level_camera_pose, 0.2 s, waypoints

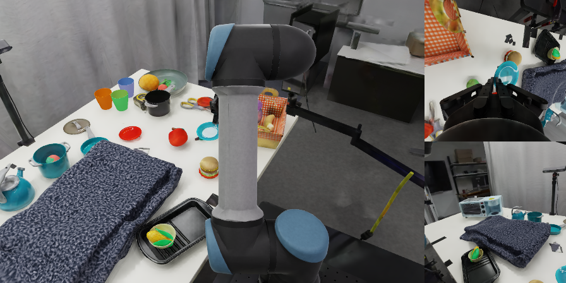R 15 750 1040, -19 92 -33, -46 -38 -80, 6. Camera 892, 0 64 77, 100 0 0
R504687510481592467454462420006

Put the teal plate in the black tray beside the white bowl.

R503686511481593467454462420000
